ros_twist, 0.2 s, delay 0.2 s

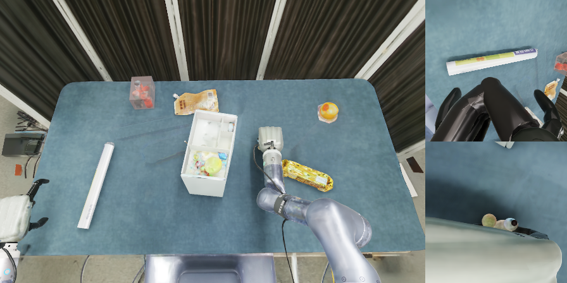R 556 -205 33, 4 12 -99, 98 21 6, 35, tips -20 102 108, -42 132 131, -36 79 73, -54 75 74, -70 76 61. L 309 455 193, 41 -24 -88, 89 -8 44, 98, tips 25 77 129, 39 163 131, 40 84 70, 54 79 61, 67 79 52. Camera 203 -17 854, 40 1 -91, 1 -100 0

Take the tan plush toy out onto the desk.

right_twist: {linear: {x: -0.002, y: -0.002, z: 0.001}, angular: {x: 0.00, y: 0.00, z: 0.00}}
right_gripper: {position: 0.000}
right_thumb: {thumb_x: 0.000, thumb_y: 0.000, thumb_z: 0.000}
right_index: {index_x: 0.000, index_y: 0.000, index_z: 0.000}
right_middle: {middle_x: 0.000, middle_y: 0.000, middle_z: 0.000}
right_ring: {ring_x: 0.000, ring_y: 0.000, ring_z: 0.000}
right_little: {little_x: 0.000, little_y: 0.000, little_z: 0.000}
left_twist: {linear: {x: 0.000, y: 0.000, z: 0.000}, angular: {x: 0.00, y: 0.00, z: 0.00}}
left_gripper: {position: 0.098}
left_thumb: {thumb_x: 0.000, thumb_y: 0.000, thumb_z: 0.000}
left_index: {index_x: 0.000, index_y: 0.000, index_z: 0.000}
left_middle: {middle_x: 0.000, middle_y: 0.000, middle_z: 0.000}
left_ring: {ring_x: 0.000, ring_y: 0.000, ring_z: 0.000}
left_little: {little_x: 0.000, little_y: 0.000, little_z: 0.000}
